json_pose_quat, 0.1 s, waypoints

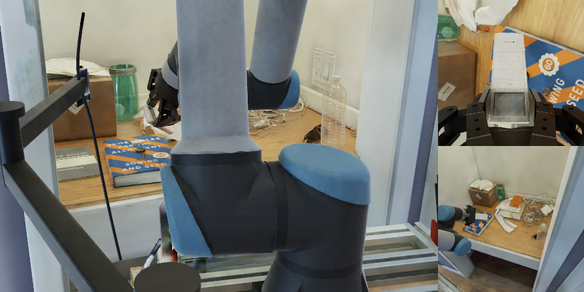R 594 112 151, 68 21 -70, -68 -18 -71, 41. Camera -536 307 501, 89 -28 -36, -29 -96 0
{"arm": {"position": [0.594, 0.112, 0.151], "rotation": [0.314, -0.735, 0.558, -0.222], "gripper": 0.041}}

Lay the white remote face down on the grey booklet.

{"arm": {"position": [0.630, 0.168, 0.163], "rotation": [0.429, -0.590, 0.671, -0.134], "gripper": 0.001}}
